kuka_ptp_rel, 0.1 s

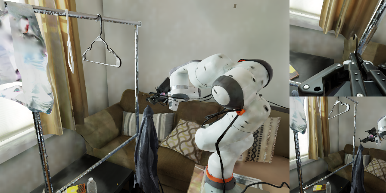R joints -61 -39 30 -156 120 142 49, 475 -221 712, 95 -13 -29, -6 -97 25, 6. Camera -7 840 1078, 41 -87 -28, -90 -43 0

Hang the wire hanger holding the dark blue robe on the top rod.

PTP_REL {A1 0.41, A2 -1.03, A3 0.20, A4 1.38, A5 -2.58, A6 2.09, A7 3.89}
GRIP(0.0)
